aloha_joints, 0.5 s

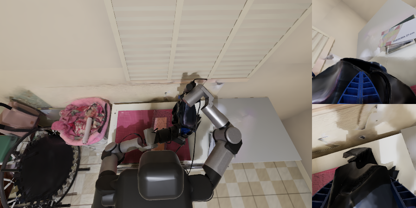R joints -91 -65 53 -82 -73 91 -38, 550 -271 266, 47 -12 -88, -26 -97 0, 87. L joints -52 19 -50 -111 -142 -39 -50, 333 -249 222, 25 -94 -24, -67 1 -74, 0. Camera 40 -7 1115, 49 -3 -87, -4 -100 1
[-0.913, 0.340, -0.873, -1.946, -2.476, -0.683, -0.864, 0.00, -1.580, -1.130, 0.929, -1.429, -1.276, 1.590, -0.656, 0.86]

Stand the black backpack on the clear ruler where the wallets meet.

[-0.961, 0.364, -0.799, -2.004, -2.459, -0.753, -0.906, 0.00, -1.663, -1.111, 0.923, -1.385, -1.314, 1.671, -0.666, 0.47]
